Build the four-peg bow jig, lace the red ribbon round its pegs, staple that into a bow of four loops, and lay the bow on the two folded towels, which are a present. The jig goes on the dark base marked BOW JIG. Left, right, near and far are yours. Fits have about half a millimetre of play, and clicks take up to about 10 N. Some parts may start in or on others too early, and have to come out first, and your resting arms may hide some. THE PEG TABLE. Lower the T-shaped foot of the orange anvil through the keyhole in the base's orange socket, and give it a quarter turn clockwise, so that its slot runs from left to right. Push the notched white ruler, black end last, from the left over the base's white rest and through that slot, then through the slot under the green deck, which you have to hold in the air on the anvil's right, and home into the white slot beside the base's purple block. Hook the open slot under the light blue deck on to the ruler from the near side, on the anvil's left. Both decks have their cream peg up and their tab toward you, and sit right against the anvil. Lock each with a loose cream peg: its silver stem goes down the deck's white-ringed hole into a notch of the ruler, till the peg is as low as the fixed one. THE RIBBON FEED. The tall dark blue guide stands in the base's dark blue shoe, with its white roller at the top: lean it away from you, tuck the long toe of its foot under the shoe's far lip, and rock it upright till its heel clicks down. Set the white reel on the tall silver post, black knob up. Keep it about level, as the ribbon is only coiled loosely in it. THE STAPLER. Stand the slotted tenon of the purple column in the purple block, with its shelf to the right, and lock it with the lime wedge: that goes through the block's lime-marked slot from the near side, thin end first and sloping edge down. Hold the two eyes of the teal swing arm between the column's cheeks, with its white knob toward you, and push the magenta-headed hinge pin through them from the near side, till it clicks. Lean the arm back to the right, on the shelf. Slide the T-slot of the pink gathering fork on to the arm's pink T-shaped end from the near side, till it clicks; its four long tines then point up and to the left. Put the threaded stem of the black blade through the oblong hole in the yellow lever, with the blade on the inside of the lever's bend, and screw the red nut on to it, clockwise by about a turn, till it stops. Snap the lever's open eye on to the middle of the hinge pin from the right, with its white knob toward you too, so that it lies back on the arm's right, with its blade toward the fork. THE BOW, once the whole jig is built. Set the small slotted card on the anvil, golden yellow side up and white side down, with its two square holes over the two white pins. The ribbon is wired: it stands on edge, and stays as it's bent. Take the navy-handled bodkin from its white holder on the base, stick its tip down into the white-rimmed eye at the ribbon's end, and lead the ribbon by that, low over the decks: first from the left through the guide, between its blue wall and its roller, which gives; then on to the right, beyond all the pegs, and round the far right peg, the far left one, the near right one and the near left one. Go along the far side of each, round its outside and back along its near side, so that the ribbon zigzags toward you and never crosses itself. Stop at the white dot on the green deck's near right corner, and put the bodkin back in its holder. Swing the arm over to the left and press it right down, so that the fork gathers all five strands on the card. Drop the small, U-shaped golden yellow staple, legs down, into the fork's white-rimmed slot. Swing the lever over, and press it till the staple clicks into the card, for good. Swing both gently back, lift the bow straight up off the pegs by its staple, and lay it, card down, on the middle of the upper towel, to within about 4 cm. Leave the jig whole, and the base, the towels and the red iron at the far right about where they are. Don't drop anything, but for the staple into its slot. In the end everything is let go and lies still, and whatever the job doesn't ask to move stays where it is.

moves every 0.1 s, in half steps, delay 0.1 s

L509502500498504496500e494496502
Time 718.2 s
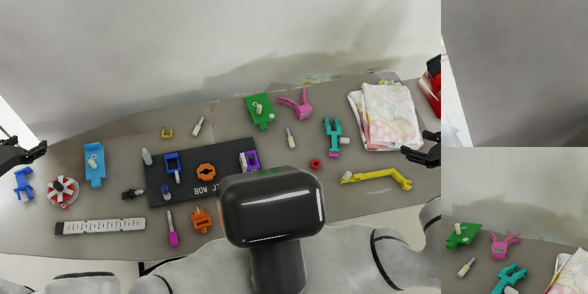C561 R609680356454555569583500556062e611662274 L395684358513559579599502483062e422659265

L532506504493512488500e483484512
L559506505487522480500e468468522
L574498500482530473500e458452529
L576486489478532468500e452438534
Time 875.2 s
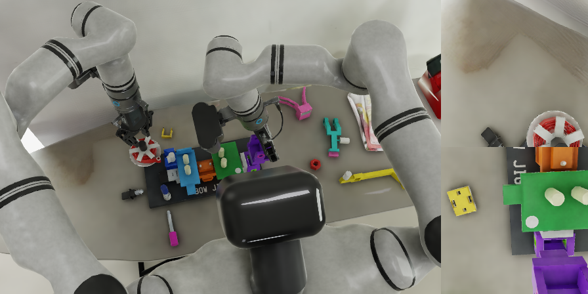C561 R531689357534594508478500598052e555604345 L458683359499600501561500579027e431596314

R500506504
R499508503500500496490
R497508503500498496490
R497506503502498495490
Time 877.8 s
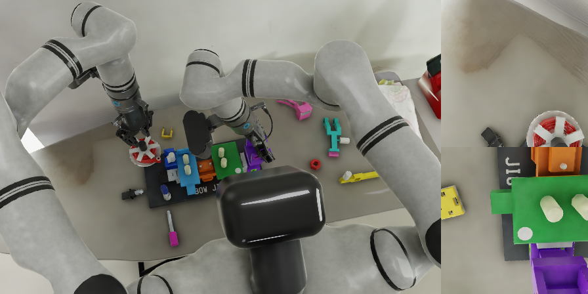C561 R530695360542590509478500597052e545609341 L458683359499600501561500579027e431596314

R500510500
R500506500
hold
hold
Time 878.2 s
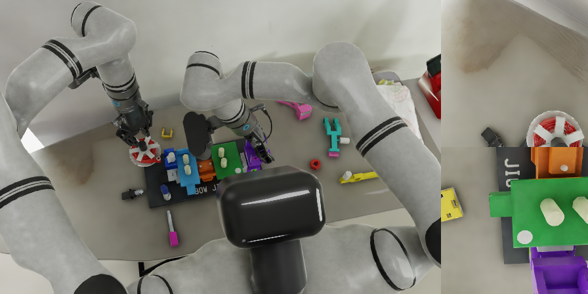C561 R530696360542590509478500598052e545610341 L458683359499600501561500579027e431596314

hold
R500506500
R500510500
R499512498
R499510498
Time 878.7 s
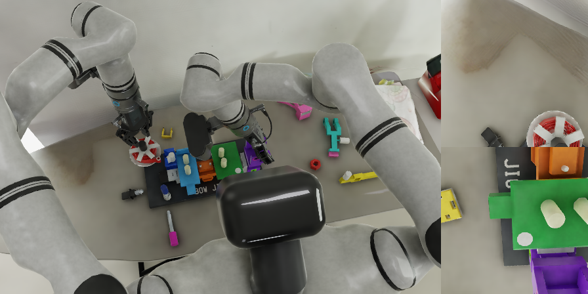C561 R530697360542590509478500598052e545610341 L458683359499600501561500579027e431596314

R500508500
R500510500
R499512498
R499510498
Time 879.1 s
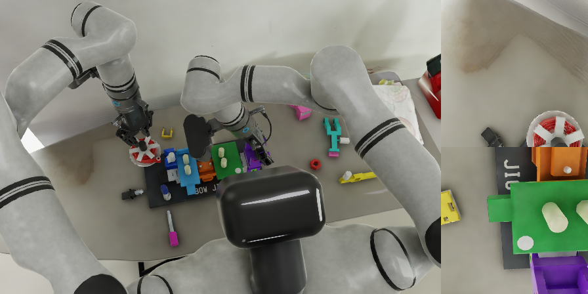C561 R530699360542590509478500598052e545611341 L458683359499600501561500579027e431596314

R499510498
R499510498
R499506498
hold
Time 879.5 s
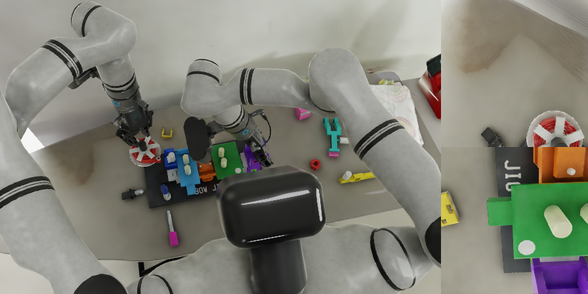C561 R530700360542590509478500597052e544612341 L458683359499600501561500579027e431596314

hold
hold
R500502500500500500514
R500502500500500500510
R500502500500500500509
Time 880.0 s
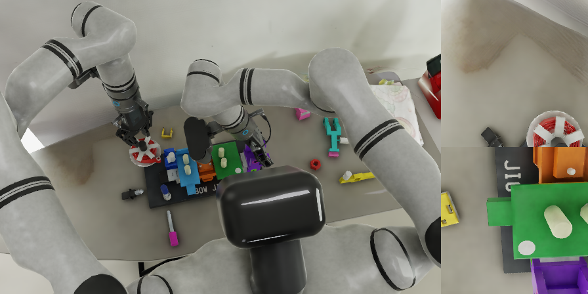C561 R530700360542590509478500598056e544612341 L458683359499600501561500579027e431596314

hold
hold
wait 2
R495488498
R490478498
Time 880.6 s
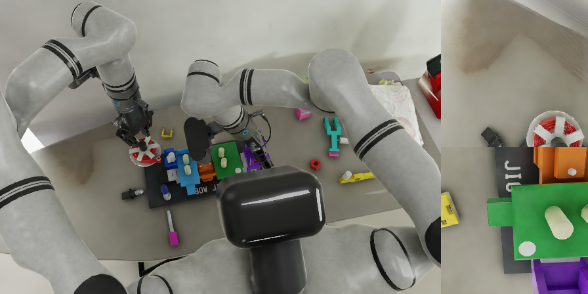C561 R530700359542590509478500598061e544612341 L458683359499600501561500579027e431596314

R486474497
R488472498
R488470497
R488472497
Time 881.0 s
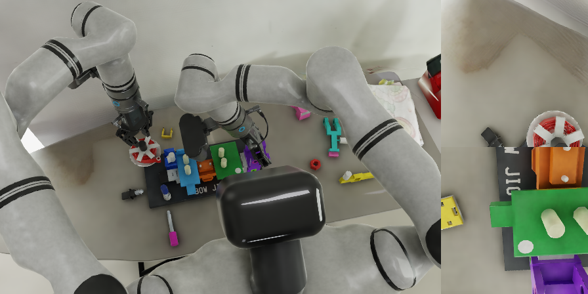C561 R528697359542590509478500598061e543610340 L458683359499600501561500579027e431596314

R490472498500498500466
R493470499500498500466
R496468500500500500477
R496468500500500500494
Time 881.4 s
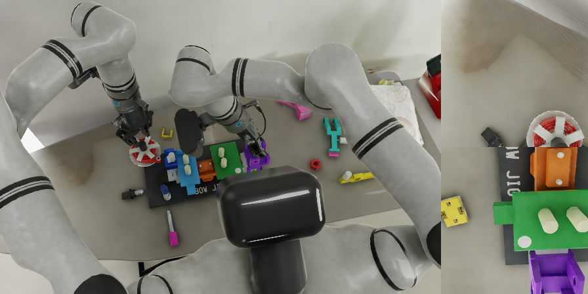C561 R526691359542590509478500597032e541607339 L458683359499600501561500579027e431596314

R496474500
R497486499
R499494498
hold
